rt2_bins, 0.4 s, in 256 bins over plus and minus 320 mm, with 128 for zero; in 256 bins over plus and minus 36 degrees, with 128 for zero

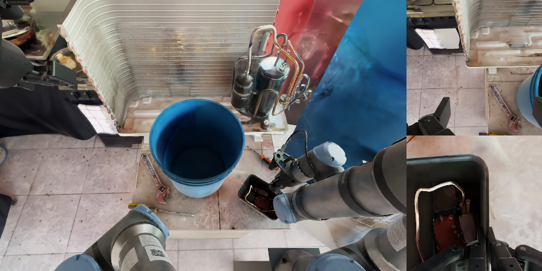R 298 -259 59, -1 30 -96, 80 -57 -18, 5. L 373 336 536, 47 -1 -88, 1 -100 2, 88. Camera 46 20 875, 51 -2 -86, 0 -100 2

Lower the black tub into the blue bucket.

0 128 128 140 128 129 133 255 128 128 128 128 128 128 0
